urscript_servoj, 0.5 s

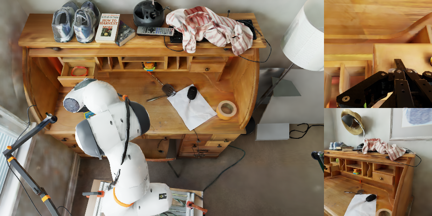R joints 13 22 21 -116 -107 160 117, 580 398 205, 72 19 -67, -21 98 6, 0. Camera -31 -91 1218, 45 5 -89, 11 -99 0
servoj([0.2324, 0.3805, 0.3738, -2.0313, -1.8617, 2.7876, 2.0485])
rq_move(255)

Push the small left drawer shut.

servoj([0.2213, 0.5648, 0.3432, -1.7840, -1.7685, 2.8334, 1.8609])
